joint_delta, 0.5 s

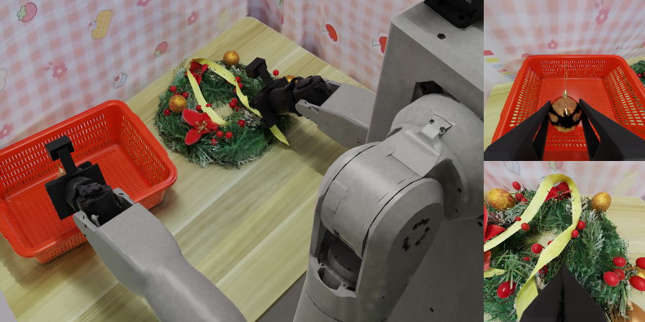R joints 1 -3 14 91 -4 -41 -2, 602 -86 49, 73 16 -67, 22 -97 0, 0. L joints -7 17 10 -104 11 42 12, 591 381 164, 83 -5 -56, -6 -100 -1, 46. Torso joints -240. Base. Camera -291 640 1338, 48 -37 -79, -61 -79 0

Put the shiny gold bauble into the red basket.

R499501499498499487500500 L514511508519503500506484 B500500500
